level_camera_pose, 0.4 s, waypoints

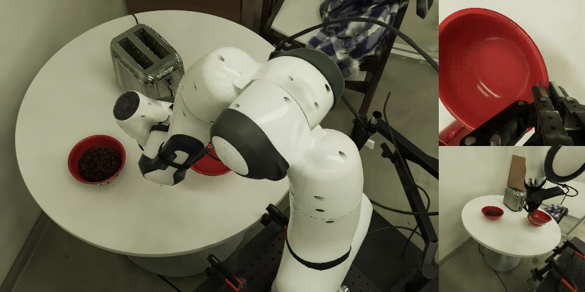R -96 1161 666, 30 94 14, -83 33 -45, 8. Camera 1295, 0 85 52, 100 1 0
R476790416530594514417533455008

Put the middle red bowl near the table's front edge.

R466793390526595518423532445000
